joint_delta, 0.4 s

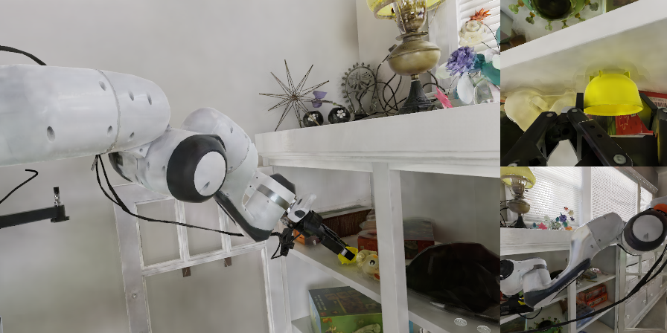R joints 22 87 14 -34 -76 124 104, 823 259 -360, 60 -46 -65, 62 79 0, 59. Camera 114 -416 -23, 52 85 -7, 85 -52 -9

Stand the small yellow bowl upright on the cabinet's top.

R492420487384491513542460
